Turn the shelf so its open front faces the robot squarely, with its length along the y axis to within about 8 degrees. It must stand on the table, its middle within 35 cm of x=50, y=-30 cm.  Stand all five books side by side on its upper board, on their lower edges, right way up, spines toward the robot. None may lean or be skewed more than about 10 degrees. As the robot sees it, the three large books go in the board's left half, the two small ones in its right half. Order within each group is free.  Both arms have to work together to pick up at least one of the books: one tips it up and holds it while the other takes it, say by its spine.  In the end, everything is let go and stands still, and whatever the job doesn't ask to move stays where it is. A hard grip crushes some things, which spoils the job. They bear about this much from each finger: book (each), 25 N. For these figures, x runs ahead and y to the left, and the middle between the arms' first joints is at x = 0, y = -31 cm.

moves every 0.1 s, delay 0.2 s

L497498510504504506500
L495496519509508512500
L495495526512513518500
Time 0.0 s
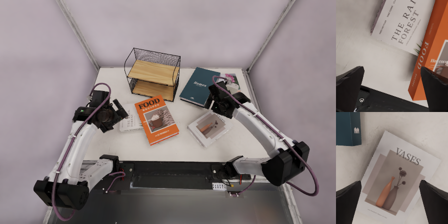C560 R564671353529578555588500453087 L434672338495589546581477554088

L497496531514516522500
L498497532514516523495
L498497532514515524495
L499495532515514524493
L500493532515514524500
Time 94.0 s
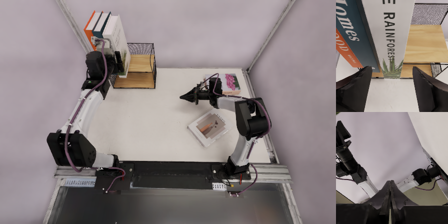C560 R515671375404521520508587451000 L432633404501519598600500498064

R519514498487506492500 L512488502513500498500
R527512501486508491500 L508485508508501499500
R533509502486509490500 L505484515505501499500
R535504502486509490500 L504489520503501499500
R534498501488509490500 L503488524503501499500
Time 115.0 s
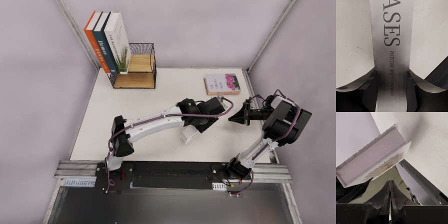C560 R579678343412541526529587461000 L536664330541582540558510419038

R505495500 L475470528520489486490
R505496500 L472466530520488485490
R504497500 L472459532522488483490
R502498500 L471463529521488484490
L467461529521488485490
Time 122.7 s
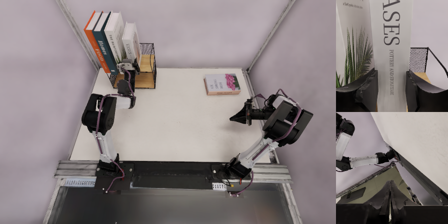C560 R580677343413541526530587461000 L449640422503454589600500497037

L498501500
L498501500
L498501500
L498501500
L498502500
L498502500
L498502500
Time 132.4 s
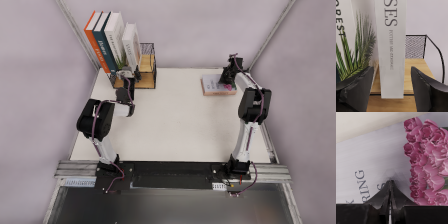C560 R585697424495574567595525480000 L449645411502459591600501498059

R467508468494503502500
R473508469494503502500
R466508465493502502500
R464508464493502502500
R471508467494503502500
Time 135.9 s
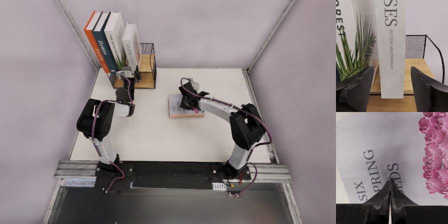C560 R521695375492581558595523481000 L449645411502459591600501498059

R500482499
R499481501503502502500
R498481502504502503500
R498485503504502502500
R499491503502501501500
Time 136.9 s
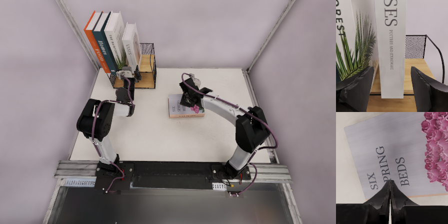C560 R520687375490580560595526481000 L449645411502459591600501498059

R502506500
R502506500
R502506500
R501506500
R501506500
R504500495496495501500 L508506488497505503495
R508493490494490502500 L515512476495509506495
R509487485492486503500 L521516467494513508495
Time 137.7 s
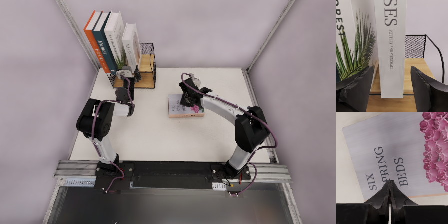C560 R520687375491580560595525480000 L449645411502459591600501498059

R513480492495481508500 L527509462496519509489
R513471499499478513500 L530503461498523510493
R508469502502480513500 L524500470499519508492
R511474497502478514500 L525504471498522509488
R513482490501474515500 L525507471498524510493
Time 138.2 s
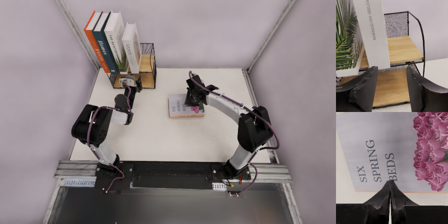C560 R526687374481584551595528490000 L455654400520470593598509482046

R521487486499472516500 L526512465498527512486
R529488485499473516500 L526513462499528513487
R528486485500473517500 L528515461500529513493
R525486482500472518500 L529518460501529513486
R513487482500477515500 L521512470502522510487
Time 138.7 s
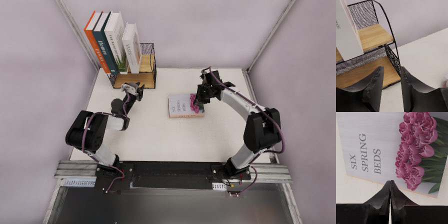C560 R537684374460581543591541507000 L463661390547480586588518456026

R512489484501478516500 L520514471501521510486
R511490486502479517500 L520516472501521510490
R509491489502481516500 L516516475501518509492
R515493491502482517500 L517523473498519510494
R516492491503481518500 L518529473497520511500
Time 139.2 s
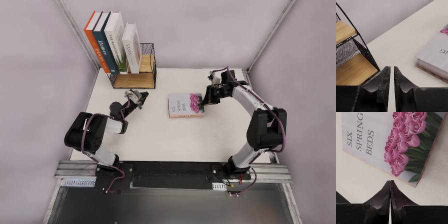C560 R548684370442575532581553523000 L471669379570489570570525434004

R510490491504483516500 L514527477496517510500
R513492491503484517500 L515530477496518510500
R514493490503483518500 L516531476495519510500
R517494495503483520500 L519532475496522511500
R520498497502484521500 L523531476497523510500
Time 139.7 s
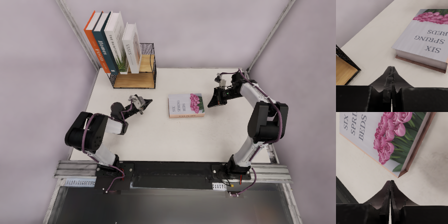C560 R557686369430568522571562534000 L476676372584498555553529420000

R510501496502487518500 L524527481499520508500
R499499494503489516500 L523521488500515505500
R492496494503492514500 L519516493501511503500
R491492497504495513500 L515510497502508501500
R491492501504497511500 L512505500503506501500
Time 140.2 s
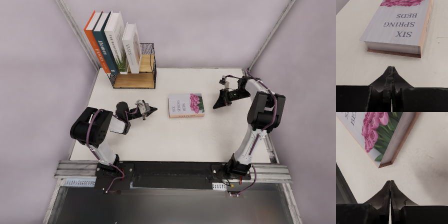C560 R566692370420559511558569543000 L483688365593510536533527409000

R492492501503499511500 L511500501505505500500
R493492501502500510500 L510497502506505500500
R493494501501500510500 L510498503505504499500
R494495501501500510500 L509499503505504499500
R494495502501500510500 L509498503505504499500
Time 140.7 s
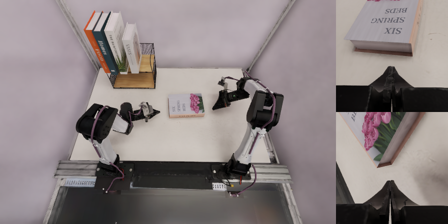C560 R565694369418557509554570547000 L486694363594513532528524407000

R494492502501500510500 L507495503505503499500
R494489502502501510500 L506492504506503499500
R494487503502501510500 L504490504506502499500
R494485502502502509500 L504491504505502499500
R494485502502502509500 L504491504505502499500
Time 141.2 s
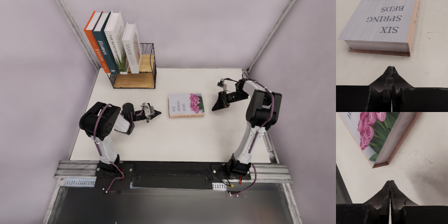C560 R565697369418556507552571547000 L488696363594514530526524406000

R495486502501502509500 L504491504505502499500
R495486502501502508500 L503492503505502499500
R496488501501501507500 L502495501503502499500
R496491501501501505500 L501498499
R497495500501500503500
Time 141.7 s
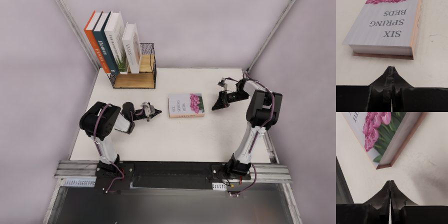C560 R564695370415552509550573547000 L489694364595512530526527407000

R498498500
hold
hold
hold
hold
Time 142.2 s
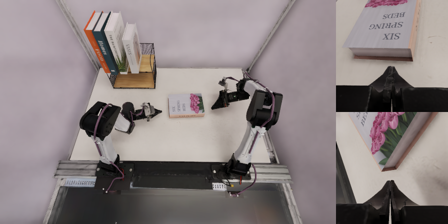C560 R563693370413548510547574548000 L489693364595511528524528407000

hold
R495511507502501499500 L506504507502497499500
R489522514503502499500 L513509513504496499500
R482531513502502499500 L519518515503495499500
R477537508 L521523515502495499500
R473530502498501501500 L518518512500495500500
R474522500497501501500 L516512509499496500500
R476513501497501501500 L516502507498496500500
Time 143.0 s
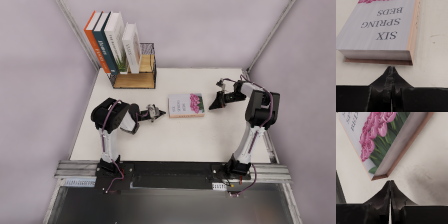C560 R560699372414550513549572549000 L495701365595512528523529407000

R477507500 L517500505498496500500
R478503496495501501500 L515501501494498499500
R479500490492501502500 L513504498491499499500
R485493491490502502500 L506502498487500498500
R489488491488502502500 L503499497484500498500
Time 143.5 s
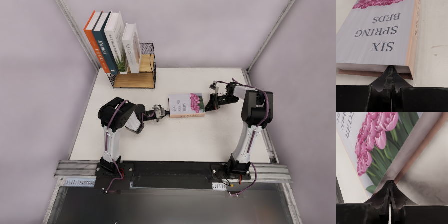C560 R553704371414550510548575546000 L503702366596511527523530407000

R489483491485503503500 L500493497482500496500
R489478492483504503500 L499486496481501495500
R488473494480506503500 L498476496479502493500
R486470493478507504500 L495468496477502492500
R484467493476508504500 L493461496475502490500
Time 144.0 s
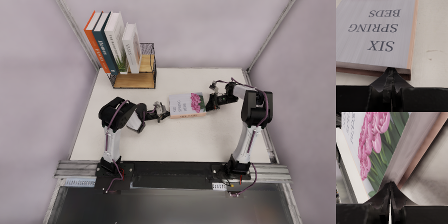C560 R551701370413550507549580533000 L504703365596513525523514404000

R483465492474509504500 L491459496474502489500
R481464492475510504500 L489460495473502489500
R481464492475511503500 L488462495473502490500
R480464492476512503500 L487464495473501490500
R480463492477512503500 L487464495473501491500
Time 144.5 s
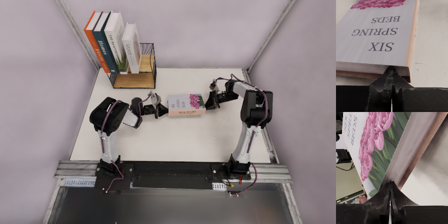C560 R549693368413549503549587505000 L501692365597508521522486404000

R480465492477512503500 L486467496473500492500
R480467489476512503500 L486468496473500492500
R480471487474512503500 L486470498472499493500
R480474486473512503500 L486472499472498493500
R481475487472512502500 L487473501472497494500
